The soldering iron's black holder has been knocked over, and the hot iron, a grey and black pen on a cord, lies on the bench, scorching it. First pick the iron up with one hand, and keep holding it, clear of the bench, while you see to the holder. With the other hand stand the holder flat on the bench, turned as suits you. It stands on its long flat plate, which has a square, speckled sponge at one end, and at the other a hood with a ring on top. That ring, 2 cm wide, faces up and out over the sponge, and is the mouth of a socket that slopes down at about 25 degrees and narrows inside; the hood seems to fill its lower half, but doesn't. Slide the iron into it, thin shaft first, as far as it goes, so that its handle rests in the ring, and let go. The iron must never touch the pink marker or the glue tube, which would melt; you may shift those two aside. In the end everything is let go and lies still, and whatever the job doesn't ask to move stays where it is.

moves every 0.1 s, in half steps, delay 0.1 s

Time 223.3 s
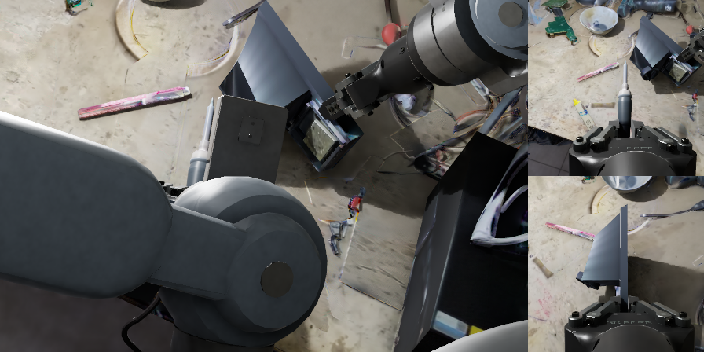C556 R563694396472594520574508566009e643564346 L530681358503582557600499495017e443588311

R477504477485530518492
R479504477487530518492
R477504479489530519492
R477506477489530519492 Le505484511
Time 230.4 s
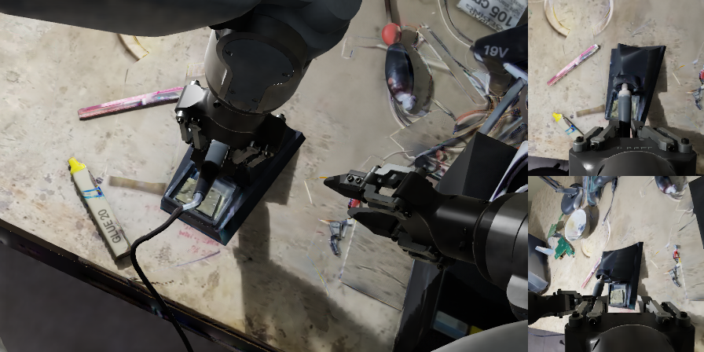C556 R562679364454572552573564475040e677587309 L535694374503599513597501475017e463574328

L504506513e519494509
L502506512e517492508
L500506514
L502506516
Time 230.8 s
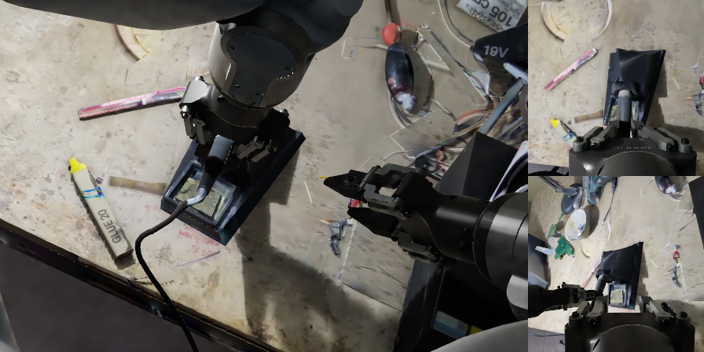C556 R562679364454572552573564475040e677587309 L536695377503599512597500475017e466574330

L501504510
L501504508
L503506508
L505506511
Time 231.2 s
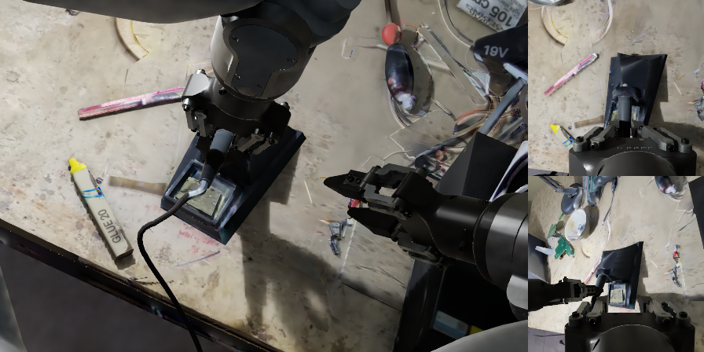C556 R562679364454572552573564475040e677587309 L537696379503599513597500475017e467574330

L503506510
L501504506
Le508494503
Le508494503
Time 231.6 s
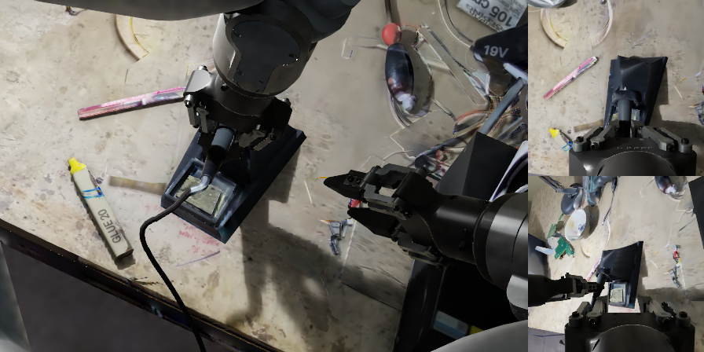C556 R562679364454572552573564475040e677587309 L537697380503599512597500475017e469575331

hold
hold
hold
L500500502500500502519
L500500502500500502519
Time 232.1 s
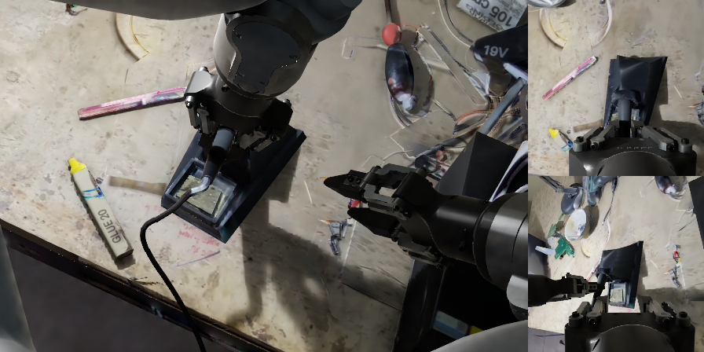C556 R562679364454572552573564475040e677587309 L537697380503599512597501475018e469574331

L500500502500500500516
L498500500500500500505
hold
hold
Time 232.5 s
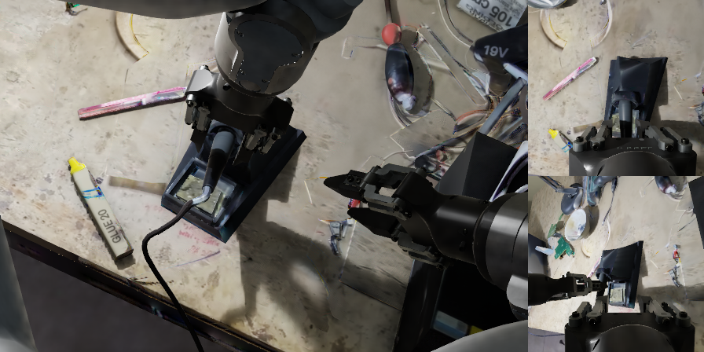C556 R562679364454572552573564475040e677587309 L537697381502599513597501475034e469573331

hold
L498488498500500500507
L499476496500500500507
L499446494500500500510
L503422490500500500507
L505406493500502498510
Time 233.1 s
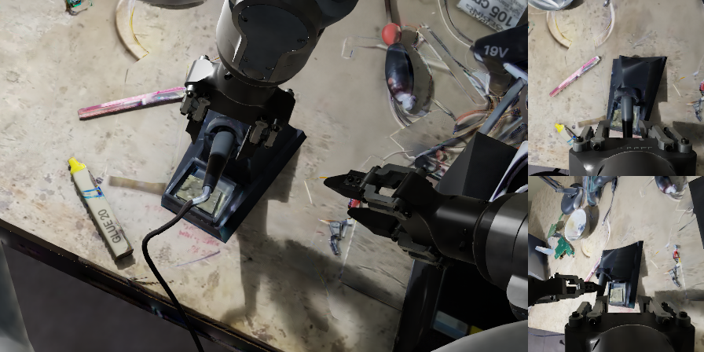C556 R562679364454572552573564475040e677587309 L536690380501599512597502475043e467569331

L505406491500502498507e470460486
L503444496502500500505e479482491
L506482497
L503502494
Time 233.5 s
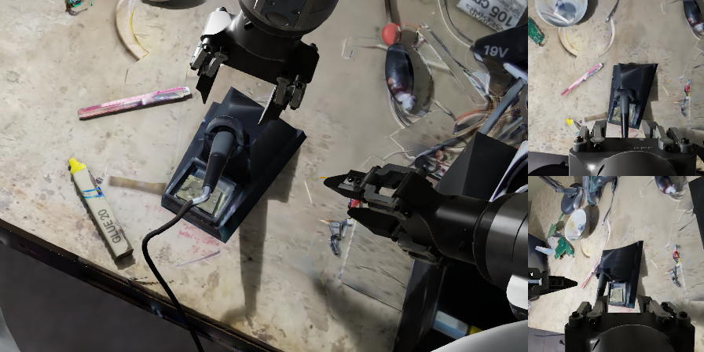C556 R562679364454572552573564475040e677587309 L537675379502599513597501475050e463562329

hold
hold
hold
hold
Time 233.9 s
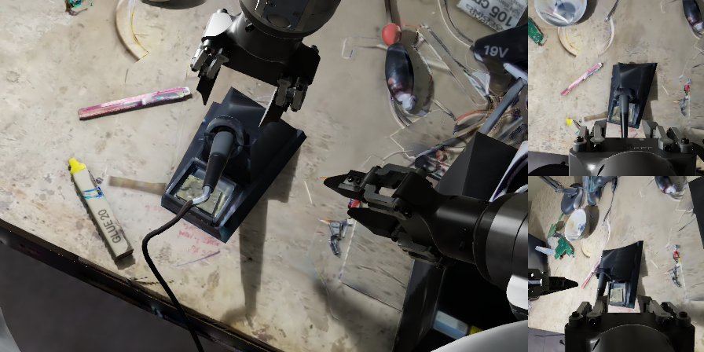C556 R562679364454572552573564475040e677587309 L537675379502599513597501475051e463562329

hold
hold
hold
hold
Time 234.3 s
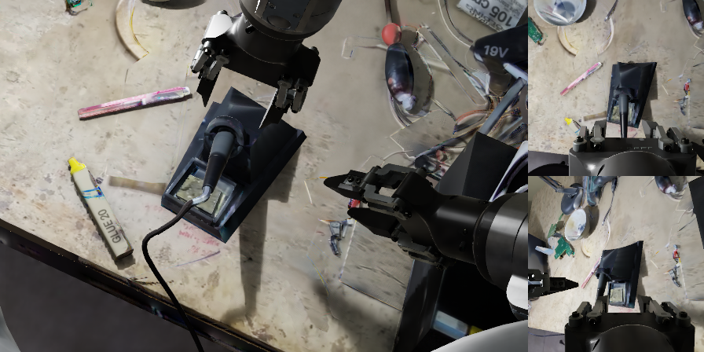C556 R562679364454572552573564475040e677587309 L537675378502599513597501475051e463563329

hold
hold
hold
hold
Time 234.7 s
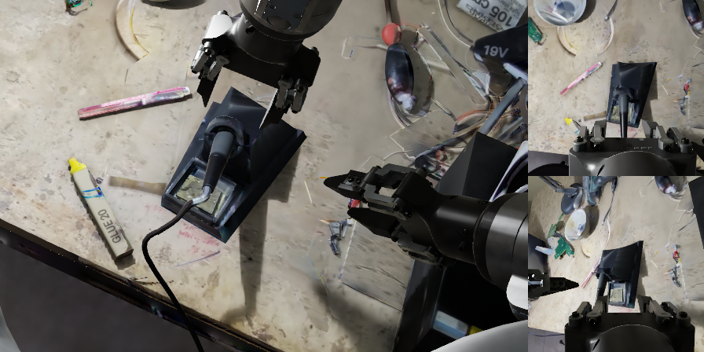C556 R562679364454572552573564475040e677587309 L537675378502599513597501475051e463563329

done
